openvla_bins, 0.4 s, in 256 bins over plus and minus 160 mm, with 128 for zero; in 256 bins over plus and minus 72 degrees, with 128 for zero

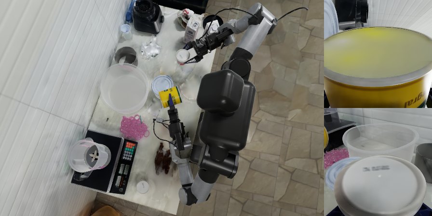R 126 -306 1333, -89 44 13, -41 -88 22, 68. L 49 -62 1275, -22 -95 20, -11 -18 -98, 102. Camera 1460, -1 -23 -97

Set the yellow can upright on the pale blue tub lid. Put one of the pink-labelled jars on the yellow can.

116 142 88 128 121 101 66 128 128 127 145 206 112 150
